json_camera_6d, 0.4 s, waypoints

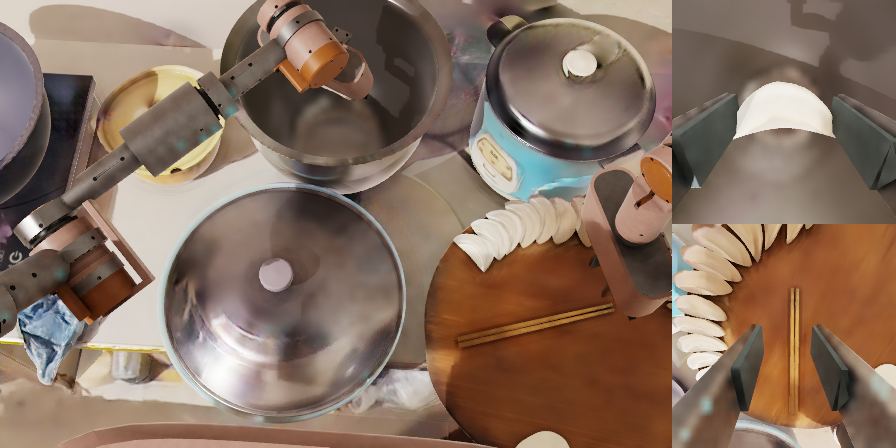R 332 64 855, 17 36 92, 22 89 -39, 32. L 0 -210 1026, 20 6 98, 87 45 -21, 57. Camera 1066, 0 -40 -91
{"right": {"position": [0.332, 0.064, 0.855], "rotation": [0.960, -0.268, -0.077, 0.217, 0.893, -0.394], "gripper": 0.032}, "left": {"position": [0.000, -0.210, 1.026], "rotation": [0.455, -0.890, -0.042, 0.867, 0.453, -0.209], "gripper": 0.057}}

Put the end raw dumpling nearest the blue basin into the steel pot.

{"right": {"position": [0.330, 0.065, 0.856], "rotation": [0.960, -0.271, -0.075, 0.222, 0.892, -0.394], "gripper": 0.032}, "left": {"position": [-0.018, -0.187, 1.125], "rotation": [0.355, -0.934, -0.021, 0.921, 0.354, -0.160], "gripper": 0.056}}
